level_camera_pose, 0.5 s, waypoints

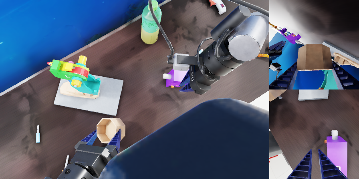R 150 785 247, -48 86 -17, 5 22 97, 18. L -78 794 107, 43 50 75, -85 51 14, 75. Camera 878, 0 96 29, 100 0 0
R537696312452586483505522597018 L481699277543550575415551514075

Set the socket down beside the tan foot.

R538696312452586483505522598019 L482699280544548576417554513035
